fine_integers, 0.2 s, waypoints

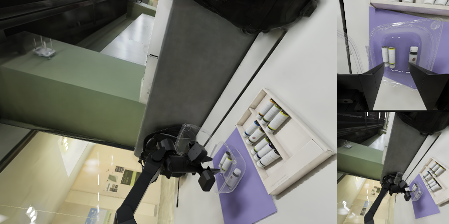R 553 96 89, 25 6 -97, -94 -24 -26, 53. Camera 195 -382 390, 78 61 -13, 5 -28 -96
55255,9640,8888,-23146,17933,-2409,5342

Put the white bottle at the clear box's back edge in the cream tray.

55292,10758,8522,-23154,17875,-2383,5401
